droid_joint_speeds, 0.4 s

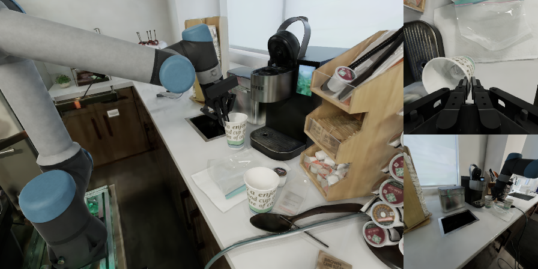R joints -189 -90 113 -126 -88 81, 529 62 164, 23 0 -97, -97 0 -23, 7. Camera 221 -523 490, 31 81 -49, 91 -41 -11

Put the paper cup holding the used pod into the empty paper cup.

[-0.31, -0.24, -0.11, 0.35, 0.09, -0.29, 0.93]
